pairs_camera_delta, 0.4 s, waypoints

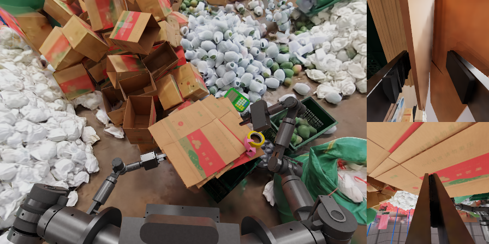R 347 11 1282, -63 37 69, -3 87 -49, 0. L -92 212 1358, 95 -27 16, 1 -49 -87, 40. Camera 2031, 1 -49 -87

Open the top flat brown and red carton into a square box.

R: position x=+0 y=+0 z=+0 rotation rx=+0.0 ry=+0.0 rz=+0.0 | L: position x=-2 y=-4 z=+2 rotation rx=+0.2 ry=+0.0 rz=+0.0 grip=-1
